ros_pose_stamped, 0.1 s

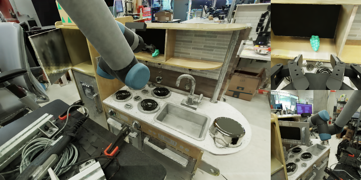R 725 51 318, 88 12 -46, 14 -99 0, 62. Camera 163 -341 514, 64 55 -54, 62 -78 -5
pose: {position: {x: 0.7251, y: 0.0510, z: 0.3183}, orientation: {x: -0.851, y: -0.062, z: -0.520, w: 0.035}}
gripper: {position: 0.0616}

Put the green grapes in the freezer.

pose: {position: {x: 0.7599, y: 0.0602, z: 0.3096}, orientation: {x: -0.854, y: -0.068, z: -0.514, w: 0.039}}
gripper: {position: 0.0621}
